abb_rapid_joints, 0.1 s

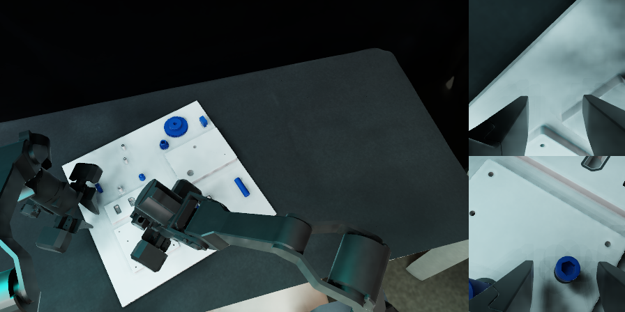R joints 50 112 67 -7 0 0, 309 119 37, 39 47 -79, 77 -64 0, 33. L joints 7 118 88 -68 12 -55, 352 255 43, -12 -23 -96, 89 -45 0, 28. Camera 20 -1 807, 47 -10 -88, -23 -97 -2
T_ROB_R: MoveAbsJ [50.1,112.3,66.8,-6.9,-0.2,-0.1], vmax, fine, tool0;
T_ROB_R: g_MoveTo 33.1;
T_ROB_L: MoveAbsJ [7.0,118.4,87.7,-68.2,12.5,-55.0], vmax, fine, tool0;
T_ROB_L: g_MoveTo 28.2;

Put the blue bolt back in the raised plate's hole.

T_ROB_R: MoveAbsJ [50.3,112.3,67.1,-7.3,0.3,0.2], vmax, fine, tool0;
T_ROB_R: g_MoveTo 0.0;
T_ROB_L: g_MoveTo 28.3;
